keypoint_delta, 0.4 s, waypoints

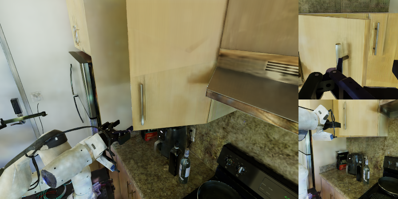R -112 406 603, 58 -1 82, -82 -3 58, 80. Camera 1056, 0 42 91, 100 0 0

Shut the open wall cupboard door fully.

R591550475485482518484486501
